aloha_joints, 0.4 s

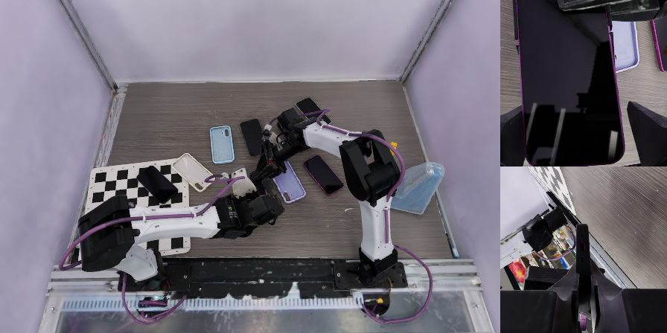R joints 27 120 82 -37 -57 35, 279 11 89, -26 81 -52, -13 -57 -81, 10. L joints -71 86 50 -21 -38 -81, 186 -9 92, 72 -22 -66, 16 -87 46, 90. Camera -162 16 953, 48 1 -87, -1 -100 -2
[-1.242, 1.501, 0.877, -0.370, -0.660, -1.413, 1.00, 0.479, 2.096, 1.427, -0.644, -0.990, 0.604, 0.12]

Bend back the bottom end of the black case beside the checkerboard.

[-1.228, 1.508, 0.884, -0.390, -0.677, -1.486, 1.00, 0.466, 2.092, 1.416, -0.614, -0.998, 0.608, 0.00]
